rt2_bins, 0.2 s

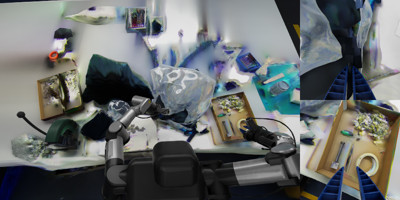R 261 -574 174, 49 11 -87, 44 -89 14, 27. L 414 -41 45, -14 -51 -85, -96 26 0, 9. Camera 57 50 1328, 36 -1 -93, -5 -100 -1

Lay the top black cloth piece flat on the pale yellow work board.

0 128 128 128 128 128 128 187 126 128 132 128 128 128 255
